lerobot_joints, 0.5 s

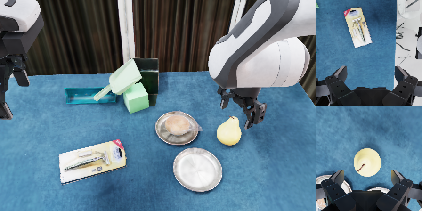R joints 2 4 -2 -147 0 151 12, 449 -250 110, 0 0 -100, -84 -54 0, 85. L joints 0 -41 1 -154 1 111 46, 321 254 312, -2 1 -100, -100 2 2, 85. Camera -48 2 669, 70 -4 -72, -4 -100 2
{"right_j1.pos": 2.0, "right_j2.pos": 3.6, "right_j3.pos": -1.8, "right_j4.pos": -147.3, "right_j5.pos": 0.3, "right_j6.pos": 150.8, "right_j7.pos": 12.5, "right_grip.pos": 100, "left_j1.pos": -0.4, "left_j2.pos": -41.2, "left_j3.pos": 0.6, "left_j4.pos": -154.0, "left_j5.pos": 1.0, "left_j6.pos": 111.4, "left_j7.pos": 46.1, "left_grip.pos": 100}

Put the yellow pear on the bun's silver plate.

{"right_j1.pos": 2.0, "right_j2.pos": 15.6, "right_j3.pos": -1.3, "right_j4.pos": -146.4, "right_j5.pos": 1.0, "right_j6.pos": 161.9, "right_j7.pos": 12.4, "right_grip.pos": 100, "left_j1.pos": -0.4, "left_j2.pos": -41.2, "left_j3.pos": 0.6, "left_j4.pos": -154.0, "left_j5.pos": 1.0, "left_j6.pos": 111.4, "left_j7.pos": 46.1, "left_grip.pos": 100}
